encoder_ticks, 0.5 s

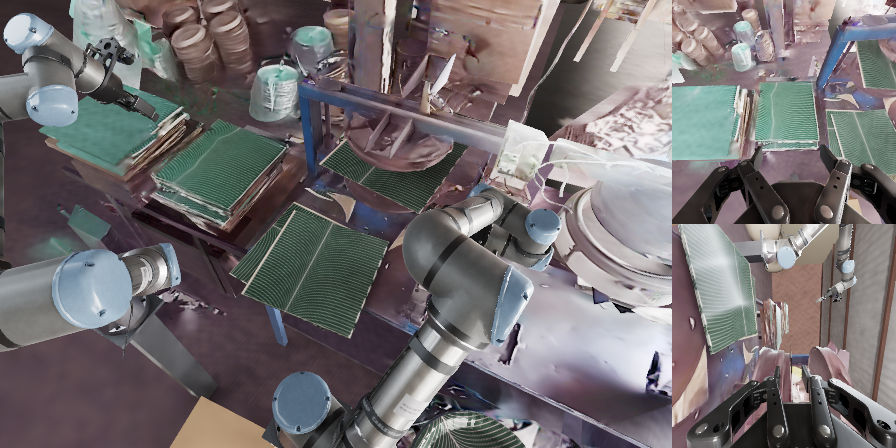R joints -108 -135 -72 -144 165 99, 603 -373 218, 4 100 -4, 1 4 100, 37. L joints -45 -53 -110 -85 71 41, 370 370 462, 48 2 -88, 1 -100 -2, 88. Camera -128 -456 1061, 54 29 -79, 47 -88 0
821,514,1226,413,3920,3172,37,1541,1449,795,1076,2856,2518,88

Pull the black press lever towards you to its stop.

808,576,1180,506,3898,3274,37,1541,1449,795,1076,2856,2518,88
